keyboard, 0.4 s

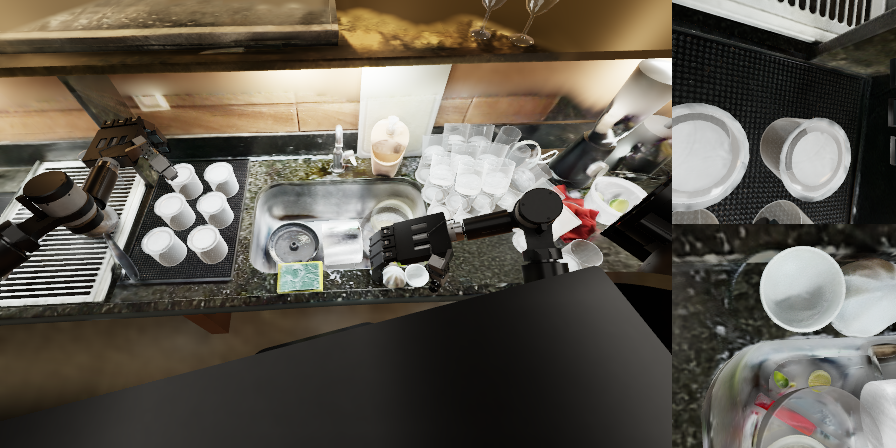R 211 718 300, 41 91 -8, 69 -37 -63, 114, tips -113 -42 144, -160 -172 129, -135 -194 129, -109 -213 122. L -485 605 581, 15 99 -3, -73 13 67, 101, tips -110 48 141, -151 163 136, -124 183 134, -97 199 126. Base. Head -14 57. Camera 769, 0 84 54, 100 0 0

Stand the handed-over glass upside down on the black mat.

R> a12 r37 s1 L> a7 r25 s25 x1 B 0 0 -0.1
